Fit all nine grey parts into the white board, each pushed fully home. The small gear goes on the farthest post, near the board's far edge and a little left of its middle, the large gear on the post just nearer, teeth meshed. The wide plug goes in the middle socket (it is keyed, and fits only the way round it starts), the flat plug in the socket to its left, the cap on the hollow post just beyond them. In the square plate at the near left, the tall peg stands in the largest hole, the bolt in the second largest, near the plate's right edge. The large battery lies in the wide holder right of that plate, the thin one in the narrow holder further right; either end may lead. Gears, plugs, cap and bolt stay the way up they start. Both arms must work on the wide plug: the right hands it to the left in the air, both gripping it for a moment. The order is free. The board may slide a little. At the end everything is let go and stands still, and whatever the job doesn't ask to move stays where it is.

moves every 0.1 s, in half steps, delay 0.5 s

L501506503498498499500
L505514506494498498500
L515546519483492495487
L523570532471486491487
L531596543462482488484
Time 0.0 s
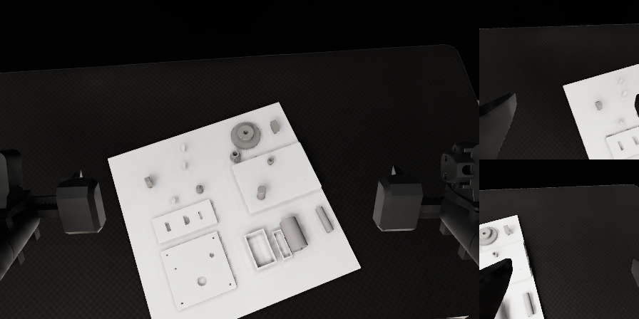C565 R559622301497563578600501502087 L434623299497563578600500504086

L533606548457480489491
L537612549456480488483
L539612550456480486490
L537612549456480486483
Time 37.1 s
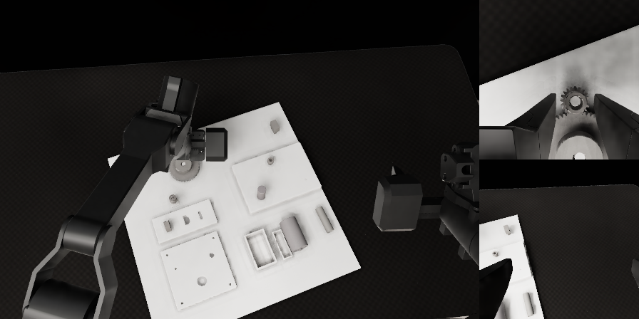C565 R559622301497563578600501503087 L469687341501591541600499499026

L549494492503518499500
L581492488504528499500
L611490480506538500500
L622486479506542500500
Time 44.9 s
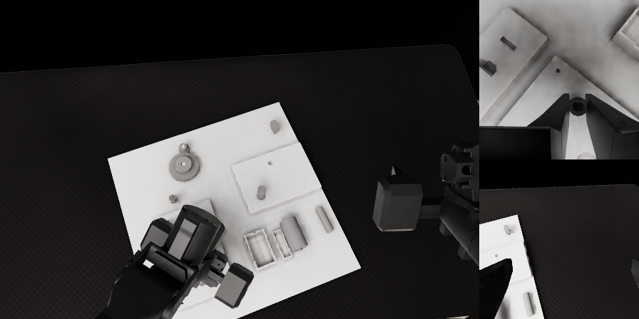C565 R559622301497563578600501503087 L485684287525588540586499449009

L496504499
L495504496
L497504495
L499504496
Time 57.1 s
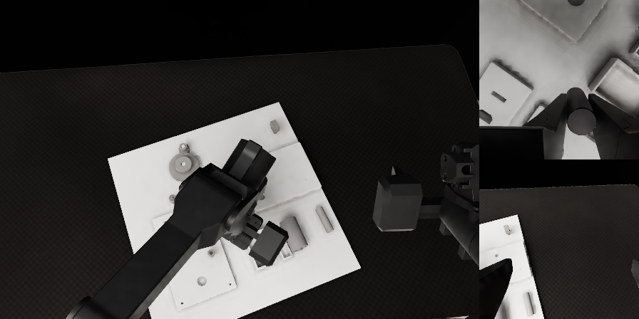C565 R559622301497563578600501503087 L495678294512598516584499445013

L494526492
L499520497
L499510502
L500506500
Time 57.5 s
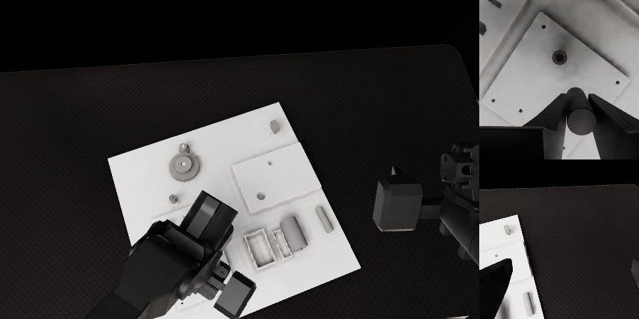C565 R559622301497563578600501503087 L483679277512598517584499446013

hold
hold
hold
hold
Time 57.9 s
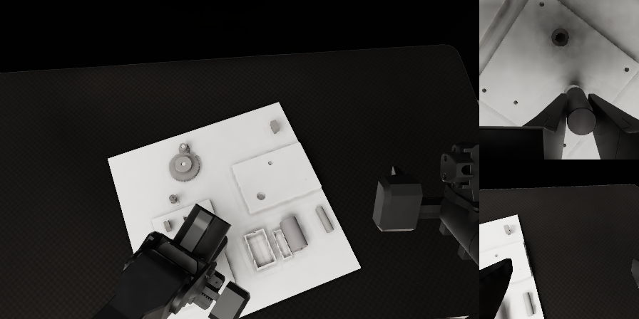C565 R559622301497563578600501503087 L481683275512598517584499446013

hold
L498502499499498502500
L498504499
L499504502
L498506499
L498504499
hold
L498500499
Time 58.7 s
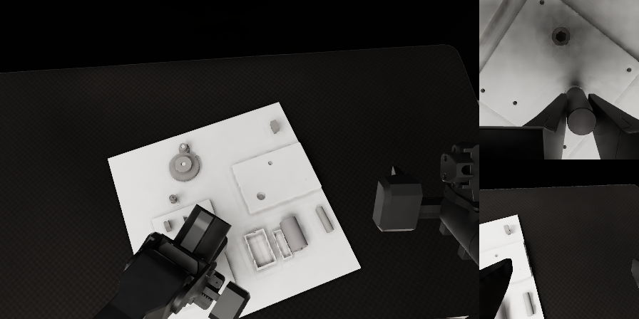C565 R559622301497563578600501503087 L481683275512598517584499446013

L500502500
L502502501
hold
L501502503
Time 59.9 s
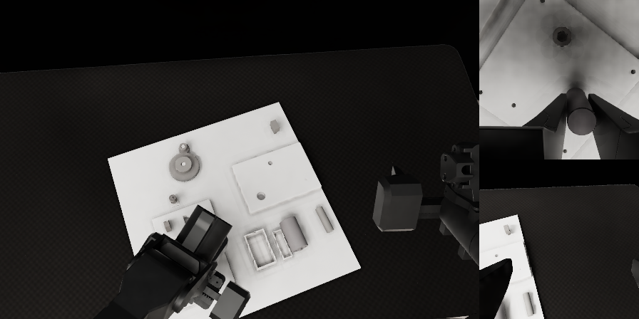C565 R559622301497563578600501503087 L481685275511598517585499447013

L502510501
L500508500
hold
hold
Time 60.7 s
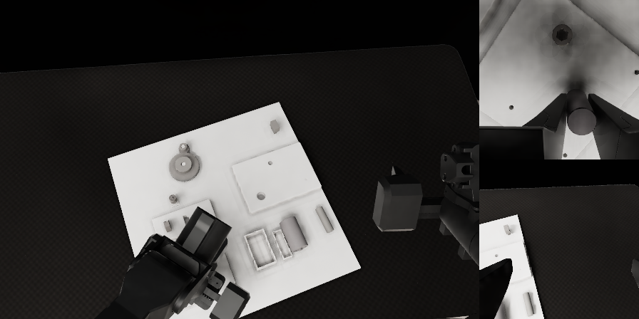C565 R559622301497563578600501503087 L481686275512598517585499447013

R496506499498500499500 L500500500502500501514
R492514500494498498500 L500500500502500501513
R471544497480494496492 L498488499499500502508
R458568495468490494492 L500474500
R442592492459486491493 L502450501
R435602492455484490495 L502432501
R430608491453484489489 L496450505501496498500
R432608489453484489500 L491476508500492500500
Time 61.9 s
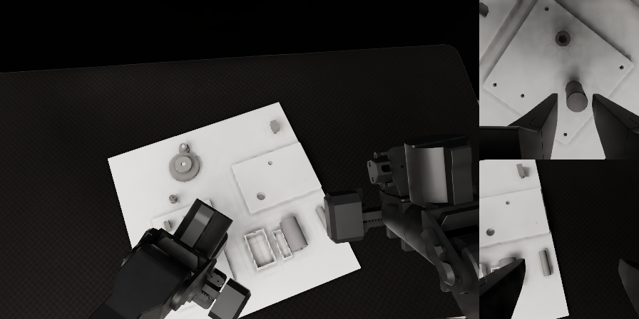C565 R545643299494585553599497515068 L481677275511598517585500447025

R454576494466488494500 L434500578488438498500
R468556496478492495500 L432500577487438500500
R484532499490496499500 L432500575487438500500
R494520500 L432500575488438498500
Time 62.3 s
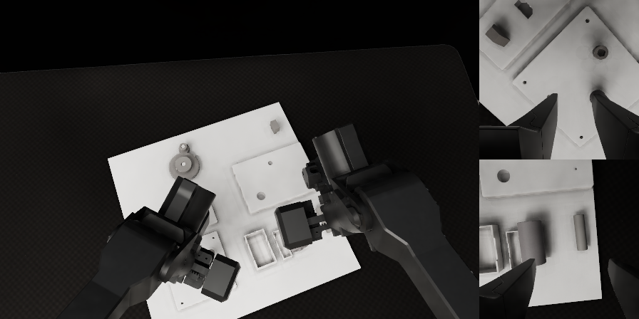C565 R532665296497598522596497527053 L475675282508599515594498465025

R500508500 L442500566488446498500
R500504500 L451498556490454499500
L473498533494472498500
L486498517498486499500
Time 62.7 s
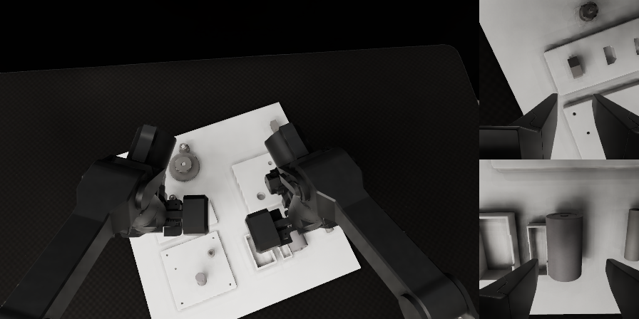C565 R523679295501600500594499534049 L461676298502600508600497508025

L496500505
L499498502
L502498501
hold
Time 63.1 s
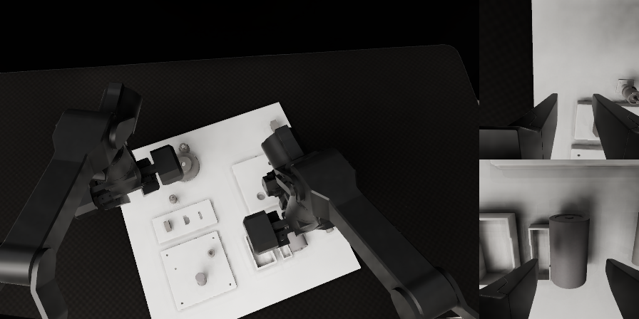C565 R523681295501600499594500535049 L450676311501600501591499542025

hold
hold
hold
hold
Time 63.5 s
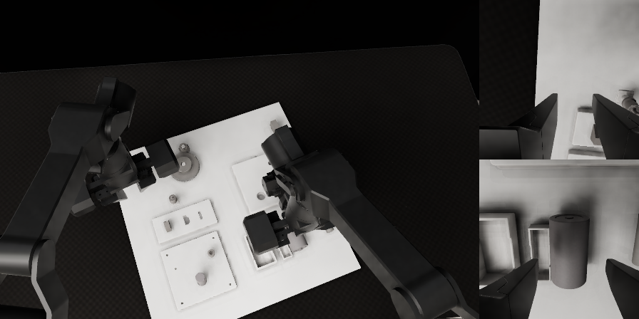C565 R523681295501600499594500535049 L449677312501600500589499545025

R500504500
R497506501
R498516499501498498495
R500526500501498498495
R501530498
R500528500
R500520500
R500512500
R500504500
hold
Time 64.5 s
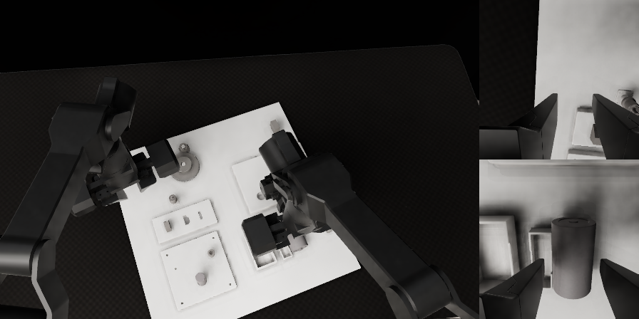C565 R522685295501600500593499536042 L449677312501600500589499546025

R500500500500500500480
R500500500500500500480
R500500500500500500492
R502500501500500500493
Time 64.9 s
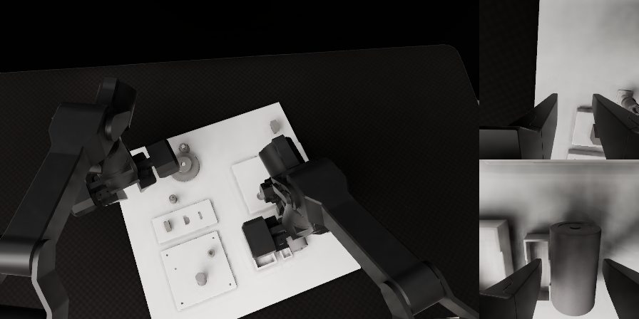C565 R522688295501600500593499536044 L449677312501600500589499546025

R502500501500500500493
R502500501500500500493
hold
hold
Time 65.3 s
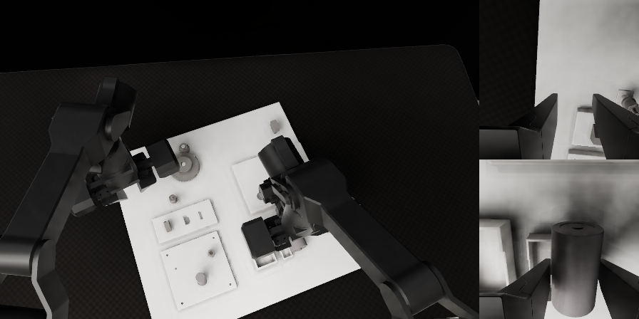C565 R522688295500600499593500536031 L449677312501600500589499546025

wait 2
R500496500
R501492498
R485480495
R469468490
R432460475502500501504
R405466462
R427484471
R463500484499498502500
R489508496
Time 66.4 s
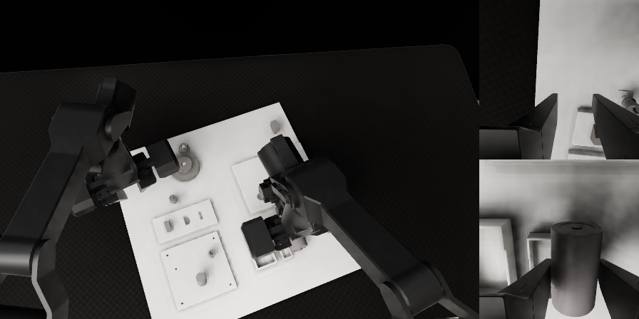C565 R521686294501600499593499536030 L449677312501600500589499546025

R492506498
R496504499
hold
hold
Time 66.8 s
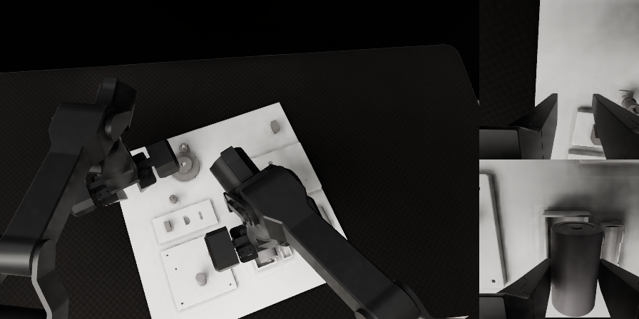C565 R508681289501600500594499535030 L449677312501600500589499546025

R496500499
hold
hold
hold
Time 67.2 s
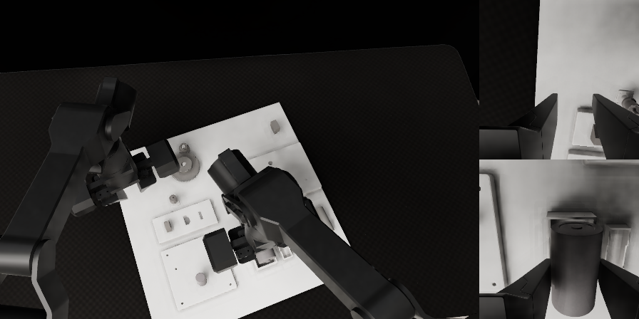C565 R507682288501600500593499536030 L449677312501600500589499546025

R498502499
hold
R499504497
R501504498
R501508498
R501506498
R501508498
R498508499
R498510499
R498512499
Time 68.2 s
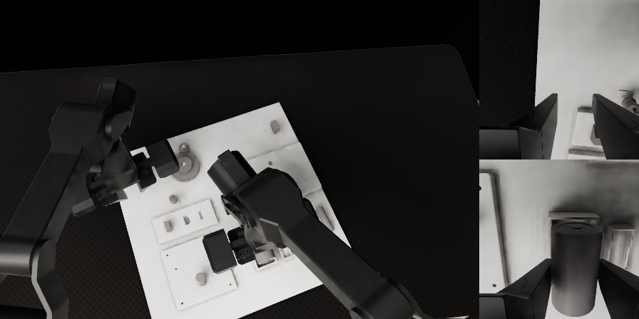C565 R507683288501600500593499536030 L449677312501600500589499546025

R500514500
R500514500
R500510500
R498506499
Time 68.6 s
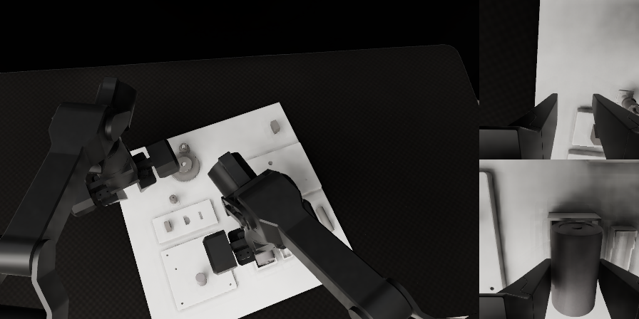C565 R507684288501600500593499536030 L449677312501600500589499546025

hold
hold
hold
hold
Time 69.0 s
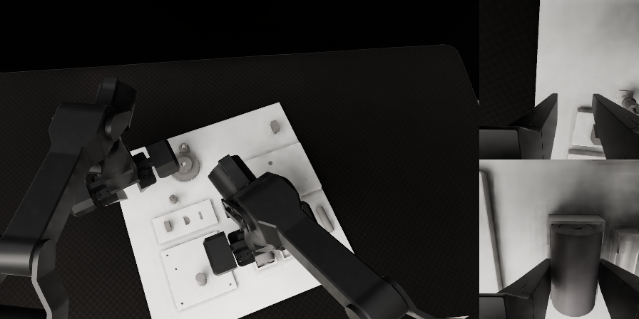C565 R507686288501600500593499536030 L449677312501600500589499546025

R500500500499500502514
R500500500499500502514
R500492500500500500509
R503484499
R500468500
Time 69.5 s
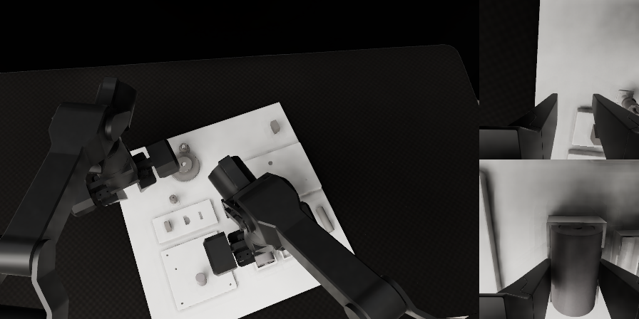C565 R507687288501600500593499536030 L449677312501600500589499546025

R497458501
R507470504
R515488507
R544502520500498500500
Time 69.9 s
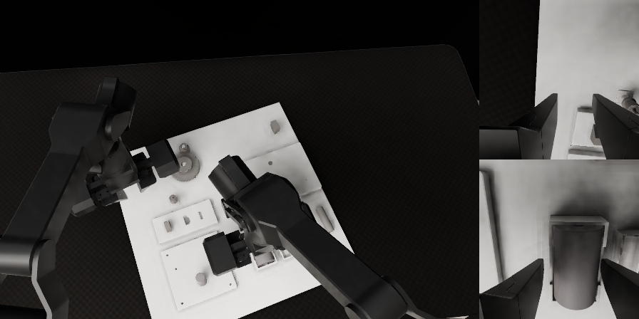C565 R506686288500600500593500536041 L449677312501600500589499546025

R571508533
R598510548500498500495
R610512551500498500495
R603510547500498500493
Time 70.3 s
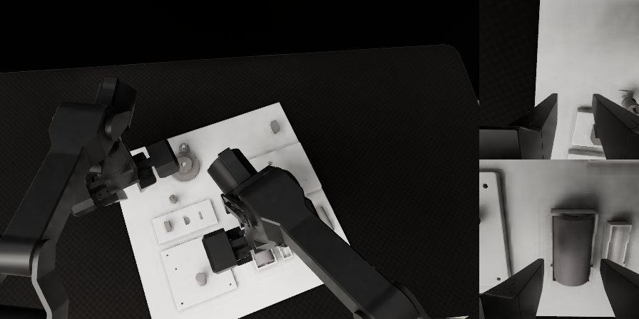C565 R507680288501600500593500536041 L449677312501600500589499546025

R588512540
R553512525
R527514515
R506512506
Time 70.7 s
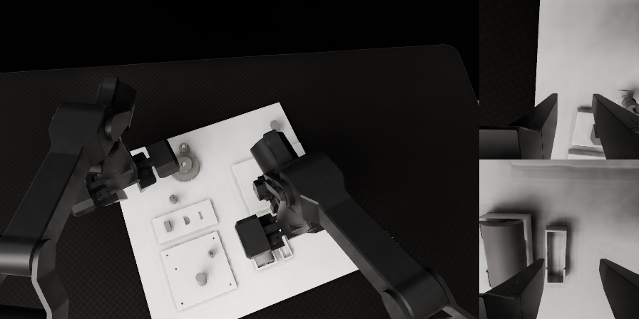C565 R522682295501600499593500537035 L449677312501600500589499546025

R503508503
hold
hold
hold
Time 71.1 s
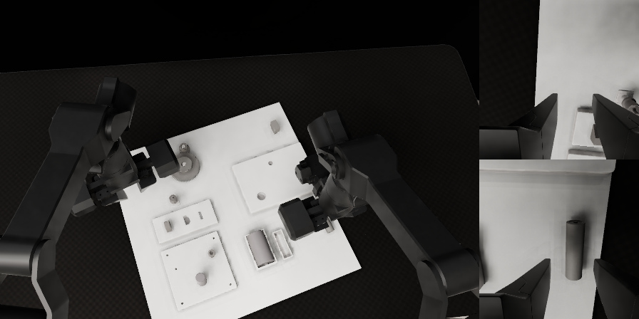C565 R538685302501600499592500538031 L449677312501600500589499546025

hold
hold
hold
R500504500
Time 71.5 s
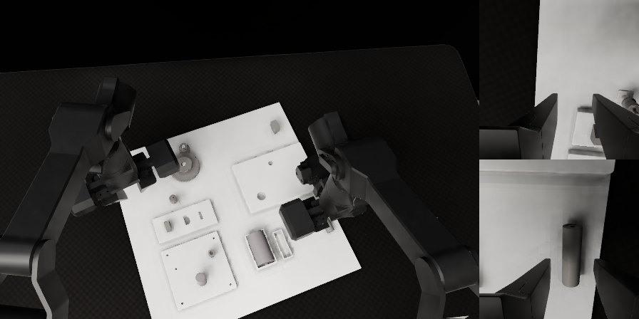C565 R538686302501600499592500538031 L449677312501600500589499546025

R498508499
R500516500502502501495
R500522500503502499495
R503520499
R500510500
R502504501
hold
R502502501500500500482
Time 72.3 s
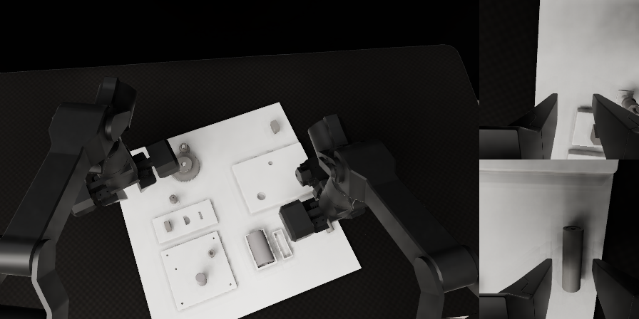C565 R538688302500600500592500538026 L449677312501600500589499546025

R500502500500500500482
R500502500500500500495
hold
hold
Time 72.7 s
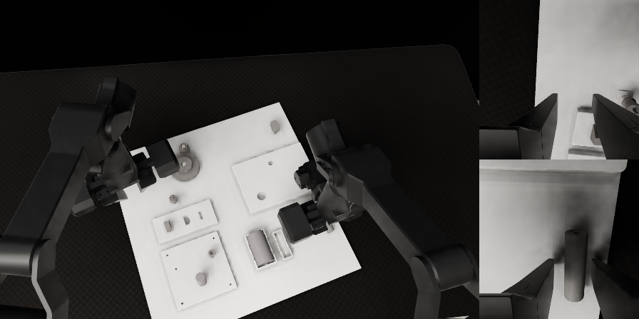C565 R538690302501600500593499538026 L449677312501600500589499546025

hold
R500500500500500500504
hold
hold
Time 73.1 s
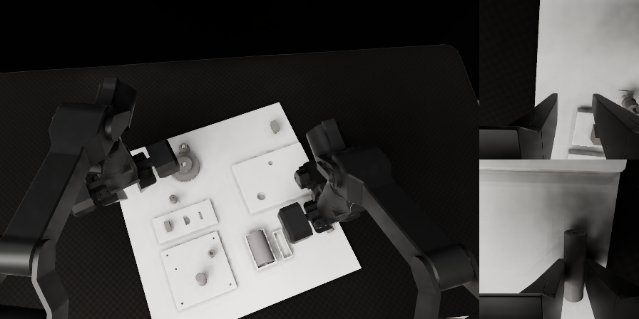C565 R538690302501600500593499538012 L449677312501600500589499546025

hold
R500496500
R500492500
R490482497
R482474490
R446474473499502502500
R418478455
R409484450
R418488453502502501500
R450498472
R476506488
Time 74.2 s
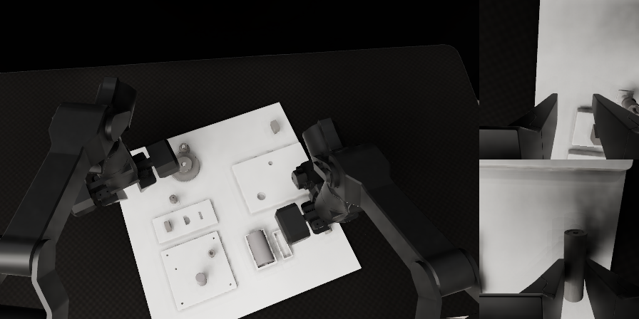C565 R535687301501600500593499538012 L449677312501600500589499546025

R494508498
R498504499
hold
hold
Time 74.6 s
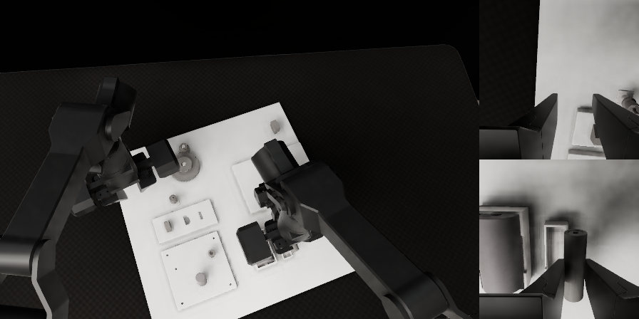C565 R519685291501600500593499537012 L449677312501600500589499546025

hold
hold
hold
hold
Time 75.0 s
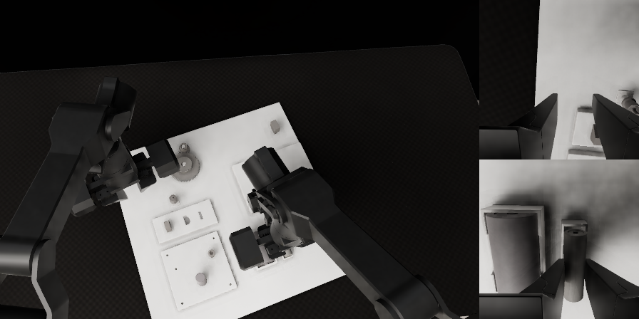C565 R517686290501600500593499536012 L449677312501600500589499546025

R497500501
R499502502500502500500
R500504500
R500506500
R500506500
R502504501
R503504499
R501504496
hold
R502502501
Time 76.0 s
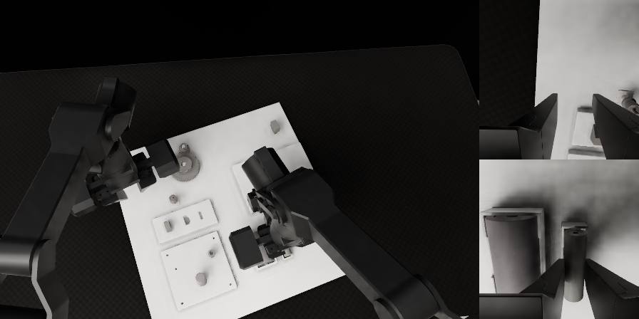C565 R517687291500600500593499536012 L449677312501600500589499546025

R499500502
R499502504
R497502503
hold
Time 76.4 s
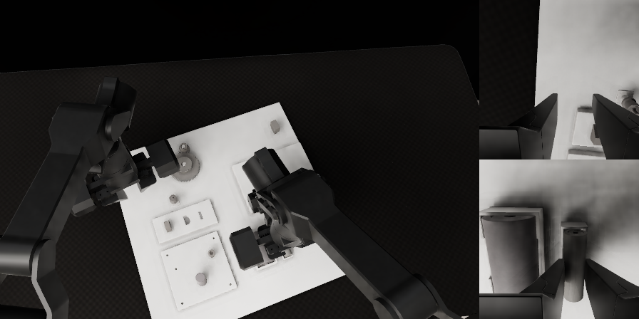C565 R517687290501600500593499536012 L449677312501600500589499546025

R499502497
R501504498
R503504499
R503502499
R502504501
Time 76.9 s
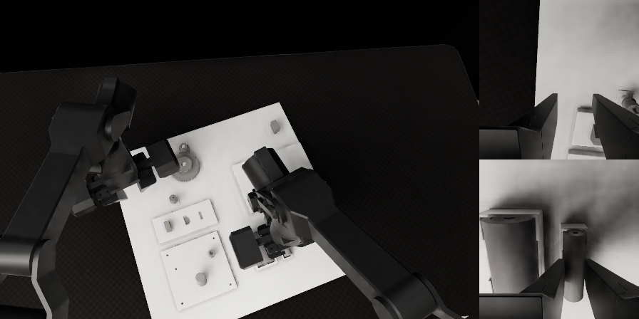C565 R517687291501600500593499536012 L449677312501600500589499546025

R499508502
R499508502
hold
hold
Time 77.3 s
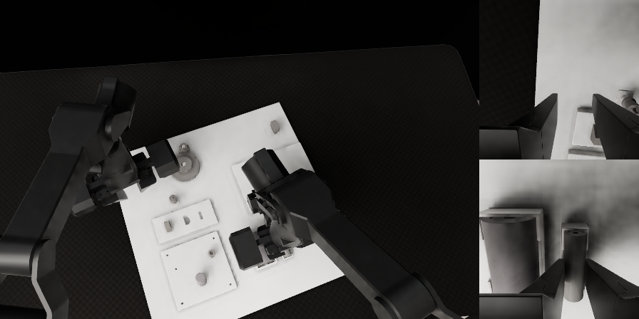C565 R517688290501600500593499536012 L449677312501600500589499546025

hold
hold
hold
hold
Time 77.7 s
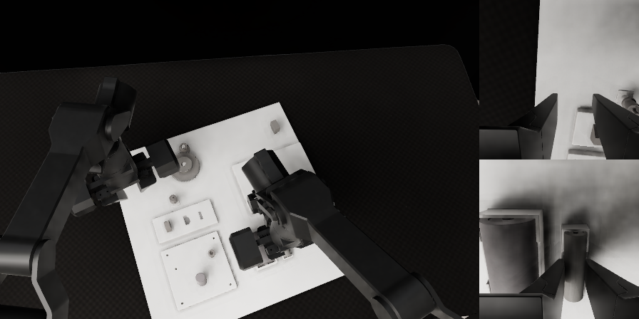C565 R517688291500600500593499536012 L449677312501600500589499546025

R500500500500500500514
R501496498500502500514
R500492500500500500510
R502486501
R501478511504500501500
R499472516508500502500
R500476552522500509500
R501484584535498515500
R500490613548498519500
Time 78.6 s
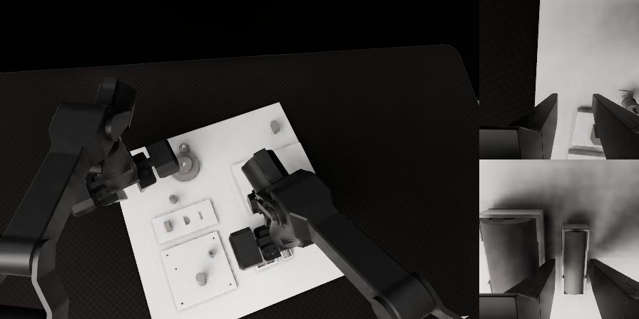C565 R517688290500600500594499535024 L449677312501600500589499546025

R499488625554498521500
R499486632558498522500
R499484632558496522500
R499488630556496522505
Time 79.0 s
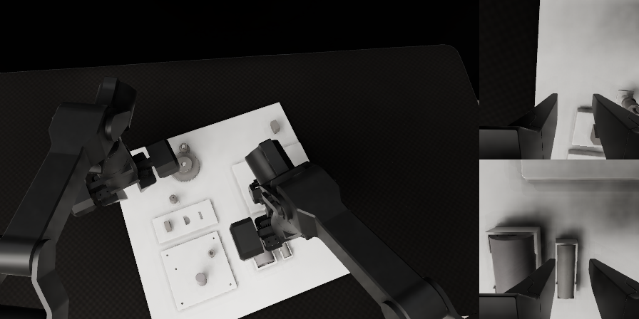C565 R517684297496599510594500535024 L449677312501600500589499546025

R499484630555496524505
R500490607547498519500
R498494585538498514500
R500500548520498508500
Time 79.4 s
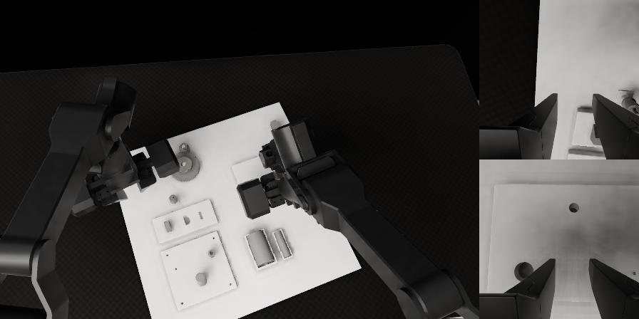C565 R517682323482587546593500537024 L449677312501600500589499546025

R500508521509500505500
R500510506
R499508502
hold
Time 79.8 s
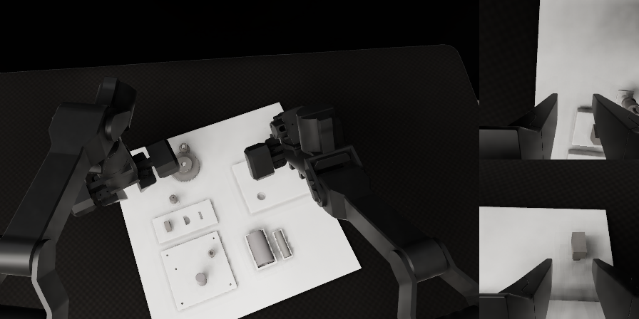C565 R517680346470562572592500539029 L450677312501600500589499546025

hold
hold
hold
hold
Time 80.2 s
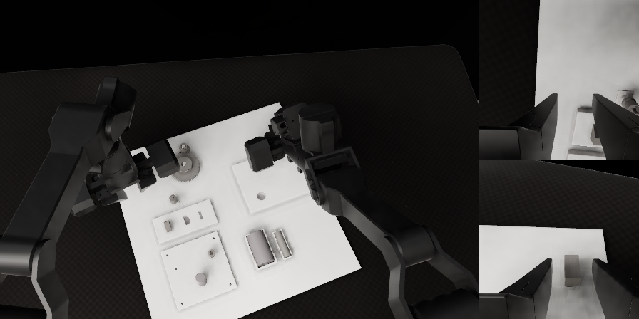C565 R516682351467556576592500539029 L450677312501600500589499546025

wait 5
R500504500
R498508499
R500516500500498500495
R502526501501498498495
R502520501
R500514500
R500504500
hold
R501500498500500500483
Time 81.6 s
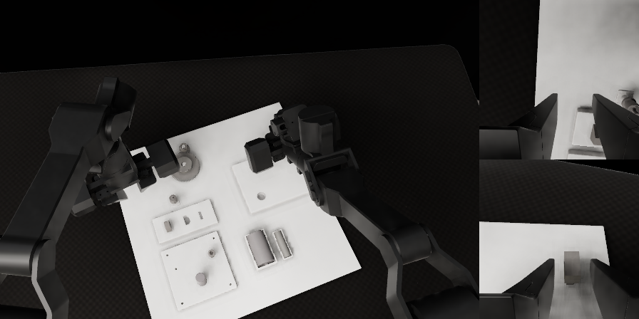C565 R516684351467556576592500539023 L450677312501600500589499546025

R500500500500500500483
hold
hold
hold
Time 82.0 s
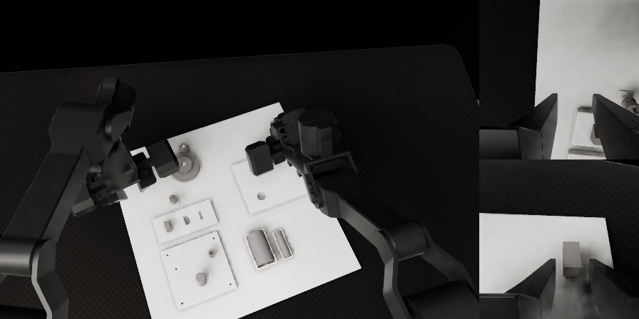C565 R516687351467556576592500539024 L450677312501600500589499546025

hold
hold
hold
hold
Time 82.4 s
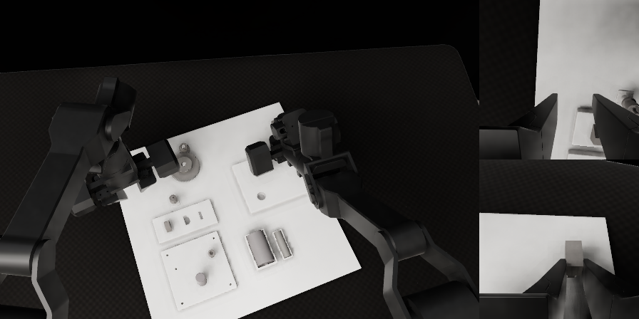C565 R516687351467556576592500539009 L450677312501600500589499546025

hold
R500496500
R500490500
R495484494
R489478488
R466480462
R446488439500498500500
R427490418499496502500
R421486410
R416484407500498500500
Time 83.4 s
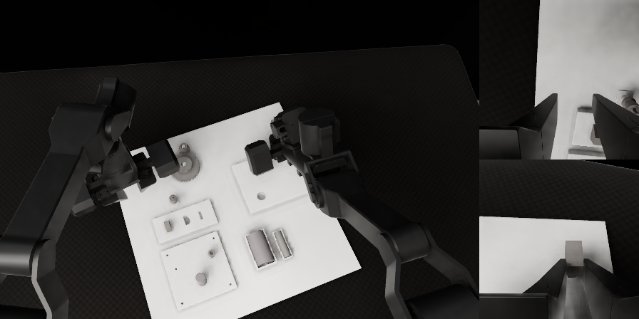C565 R516684350467556576592500540009 L450677312501600500589499546025

R417488405498496499500 L503500499
R419486405 L518500502
R419486405500498500500 L534500506
R428488417 L559500512
